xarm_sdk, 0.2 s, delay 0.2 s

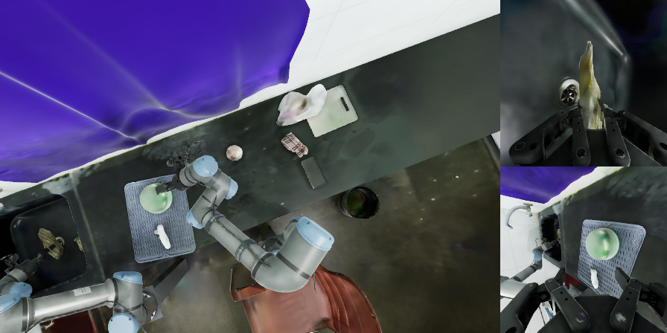R 463 -14 241, 0 71 -70, 0 -70 -71, 88. L 436 761 -118, 43 -45 -78, 26 -77 59, 29. Camera 309 -331 1444, 10 -4 -99, -36 -93 0
right.set_servo_cartesian([463.0, -14.3, 241.0, -134.8, -0.1, 0.2])
right.set_gripper_position(850)
left.set_servo_cartesian([436.5, 761.0, -117.7, 143.2, -12.0, 27.7])
left.set_gripper_position(280)

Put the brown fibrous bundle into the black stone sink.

right.set_servo_cartesian([463.0, -14.2, 241.0, -134.8, -0.1, 0.2])
left.set_servo_cartesian([436.4, 763.0, -142.9, 143.7, -12.3, 27.6])
left.set_gripper_position(517)
